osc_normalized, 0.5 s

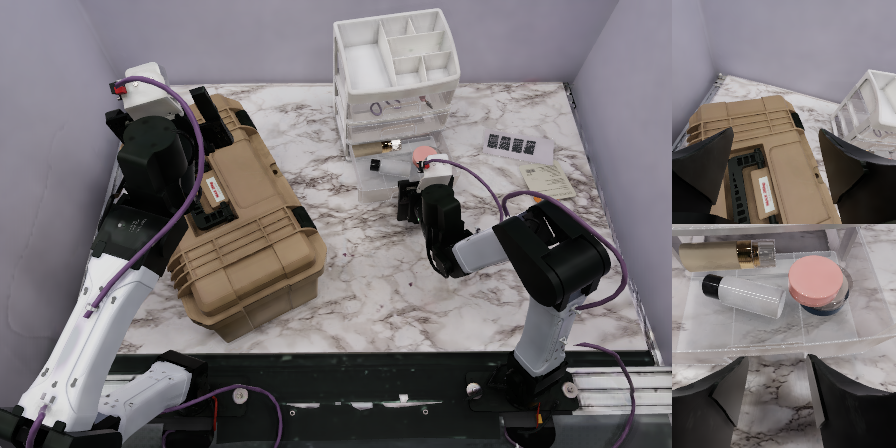R 418 -144 39, 94 11 -33, 12 -99 1, 58. L 343 264 384, 98 16 -8, 17 -97 18, 87. Camera -165 41 952, 49 -1 -87, -2 -100 0

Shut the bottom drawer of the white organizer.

[0.339, 0.068, 0.006, 0.000, -0.003, 0.008, -0.34, 0.000, 0.000, 0.000, 0.000, 0.000, 0.000, -1.00]
